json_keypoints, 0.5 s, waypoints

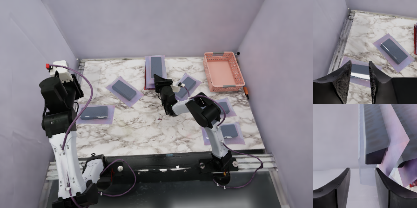R 503 4 118, 100 7 -4, -4 -2 -100, 43. L 285 365 369, 94 18 -30, 19 -98 1, 29. Camera -148 45 959, 49 -3 -87, -4 -100 1
{"right": {"points": [383.3, -4.6, 122.7, 504.0, 5.0, 149.5, 501.7, 3.4, 87.0]}, "left": {"points": [172.7, 343.4, 405.1, 289.7, 340.7, 369.2, 280.6, 388.7, 368.9]}}

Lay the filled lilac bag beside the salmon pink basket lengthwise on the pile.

{"right": {"points": [382.9, -5.3, 124.6, 503.3, 3.4, 152.9, 501.7, 2.5, 90.0]}, "left": {"points": [173.4, 341.2, 402.9, 290.4, 337.1, 366.7, 281.4, 386.1, 366.4]}}
